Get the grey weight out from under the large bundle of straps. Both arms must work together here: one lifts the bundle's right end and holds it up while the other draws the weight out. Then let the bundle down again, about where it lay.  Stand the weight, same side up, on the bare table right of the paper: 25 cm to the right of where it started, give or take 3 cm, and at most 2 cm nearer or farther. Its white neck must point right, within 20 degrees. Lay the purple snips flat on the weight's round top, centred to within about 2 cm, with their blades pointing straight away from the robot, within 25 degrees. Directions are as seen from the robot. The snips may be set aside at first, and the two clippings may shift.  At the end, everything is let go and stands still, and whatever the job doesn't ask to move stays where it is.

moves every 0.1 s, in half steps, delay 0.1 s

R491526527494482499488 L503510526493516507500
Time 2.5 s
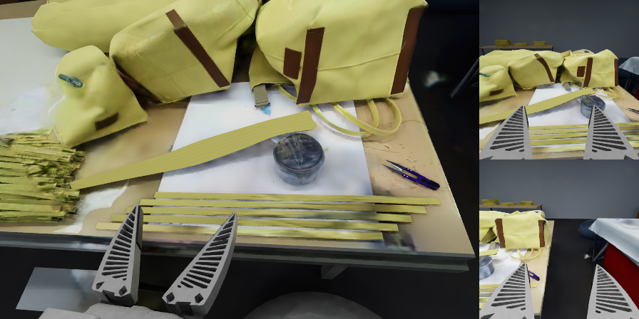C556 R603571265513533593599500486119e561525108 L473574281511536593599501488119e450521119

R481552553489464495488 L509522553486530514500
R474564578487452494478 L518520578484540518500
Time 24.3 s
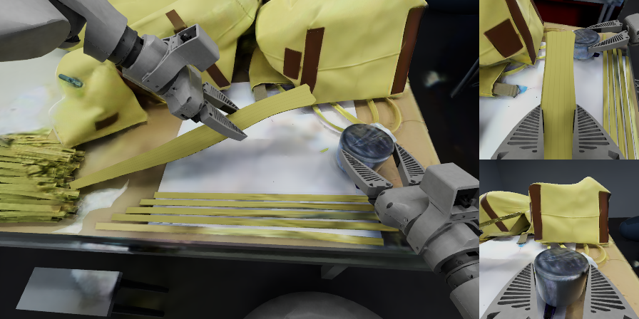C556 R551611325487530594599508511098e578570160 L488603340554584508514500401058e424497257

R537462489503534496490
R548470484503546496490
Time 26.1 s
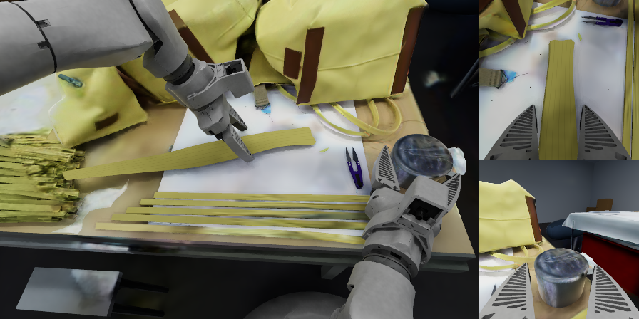C556 R574613317556525579582500443117e549564171 L489623341533594505515500401088e437500266

R507506495
R505510493e494496499
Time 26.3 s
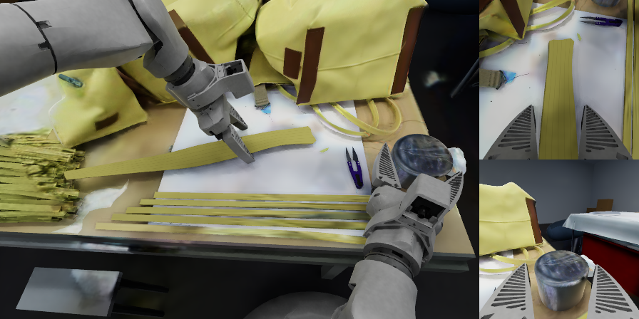C556 R575612318555525579582500443118e549564171 L490623341534594505514500401091e437500266

R503508496e492496499
hold
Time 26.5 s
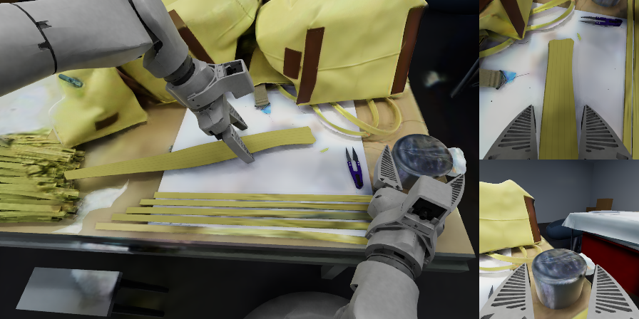C556 R575613317556526579582500443118e549564171 L490623341534594505514500401091e437500266

hold
hold
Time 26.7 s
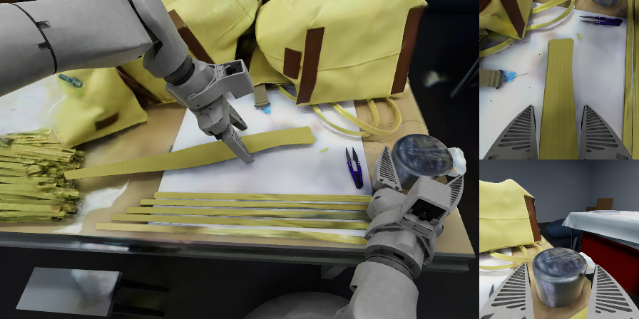C556 R575614317556526579582500443118e549564170 L489623341533594505514500401091e437500266

hold
hold
hold
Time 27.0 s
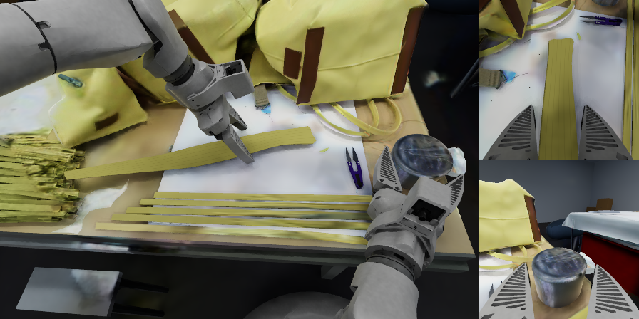C556 R575614317556526579582500443118e549564170 L489623341533594505514500401091e437500266

R490476487496496502500 L490474499
R479454475492490503500 L480448499
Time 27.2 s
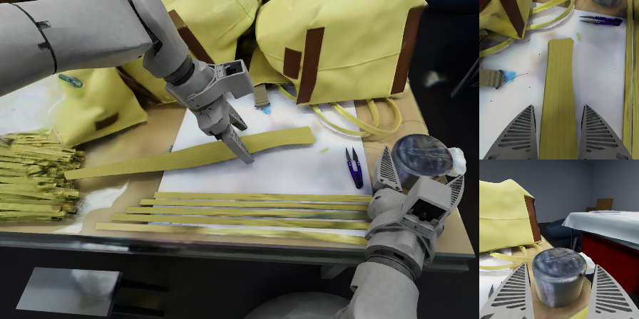C556 R575613317555526579582500443118e549563169 L489623341534594505513500401091e437500266

R460454471482478504483 L463428495502498502505
R452464472477470507483 L452420488502498502505
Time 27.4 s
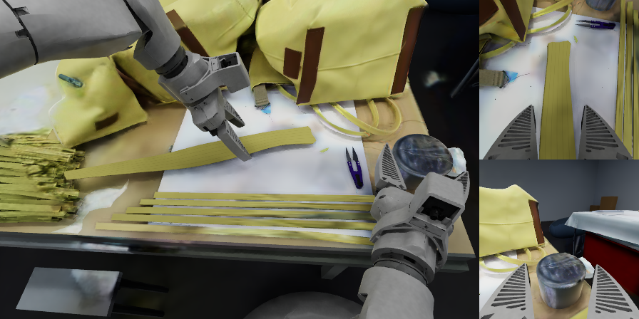C556 R572607315550530581585499447114e548562163 L487617340534594504513500401092e434497264

R437484480469460510460 L436422474500498500512
R424504488465454512470 L427426467500498500511
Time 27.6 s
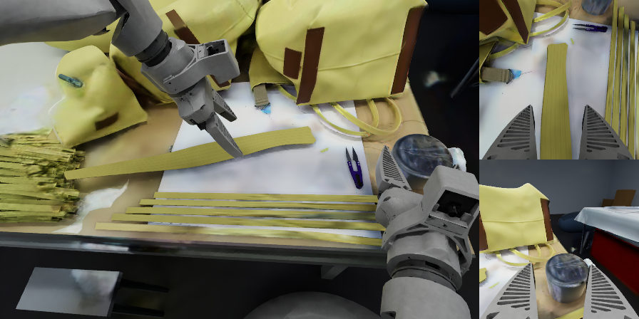C556 R566604313539538584591497458091e549562158 L483609338534594505513500401097e428493260

R419520496467456512461e534524528 L423432461502498502516
R420530504469458510478e536530558 L422432460502498500511
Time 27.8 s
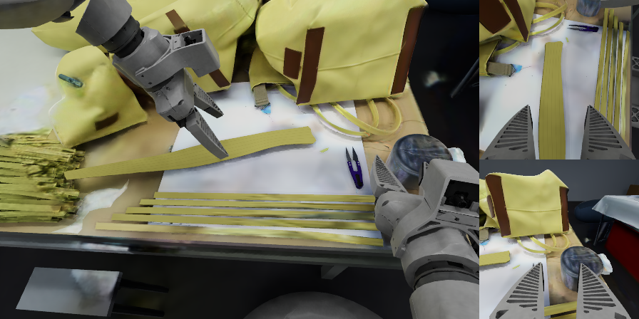C556 R557606311523551583597498474060e551563158 L476603334533594504513500401106e422489255

R443536515480468505481 L433444464500498500512
R462542517488480504493 L446454475500498500508
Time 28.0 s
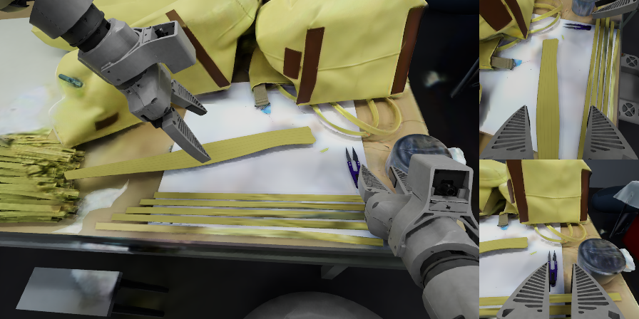C556 R550610312510559580599499488040e555565162 L469597329533594504513500401114e416486249

R479546513492490501500 L474474487
R491538511 L492490497
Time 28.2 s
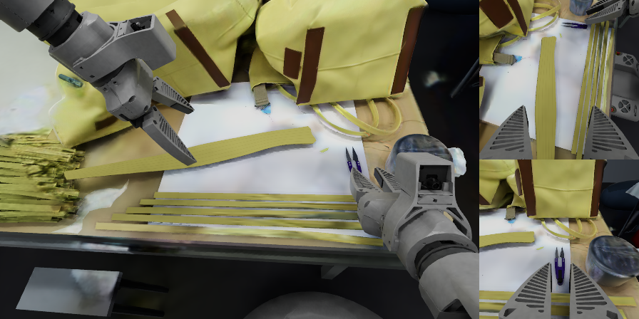C556 R547615313506562578600500493034e556566166 L464593327533594504514500401119e413485246

R495518509
R497504506
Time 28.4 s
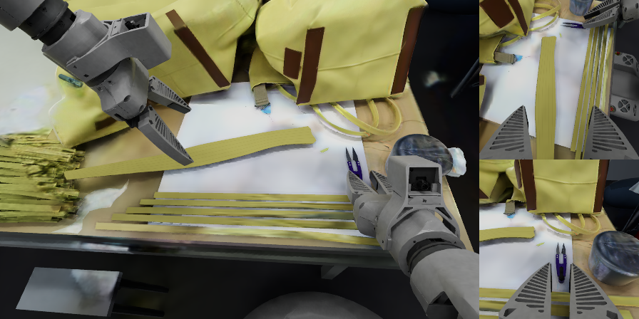C556 R547618313505563577600499494034e556567167 L464593327533594504514500401119e413484245

R497496504
R497496504
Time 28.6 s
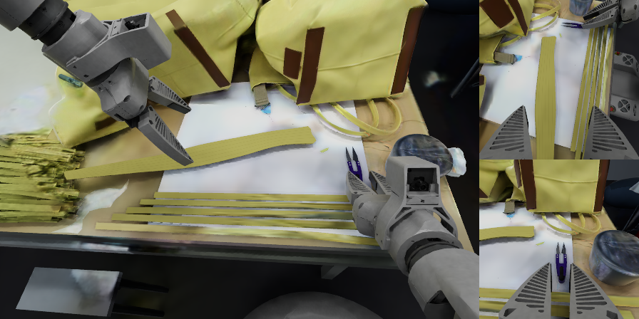C556 R546618314505563577600499494034e557567167 L464592327533594505514500401119e413484245

R496496502
R496498502
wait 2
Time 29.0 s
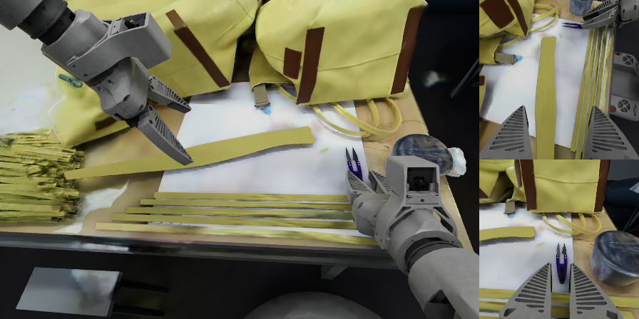C556 R546618314505563577600499494034e557567167 L464592327533594505514500401119e413484245

hold
hold
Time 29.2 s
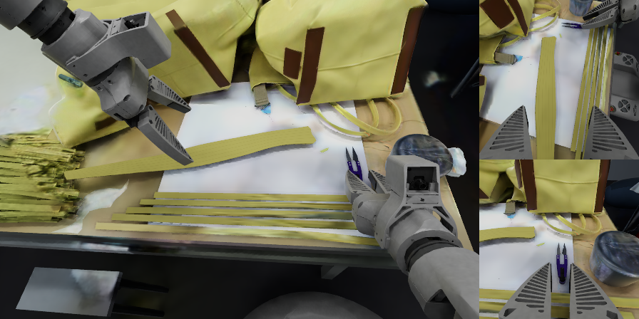C556 R546618314505563578600499494034e557567167 L464592327533594505514500401119e413484245

hold
hold
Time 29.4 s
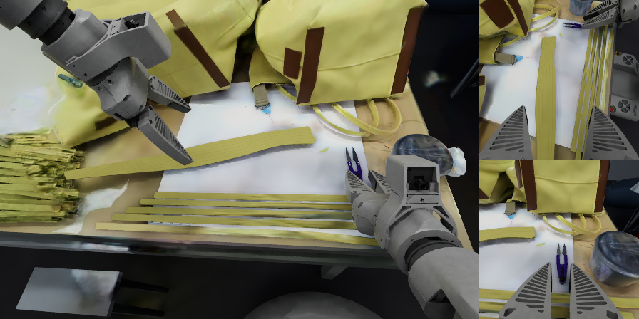C556 R546618314505563578600499494034e557567167 L464592327533594505514500401119e413484245

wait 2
R504510498500494500500
R507520495500488500500
R514522496500492500500
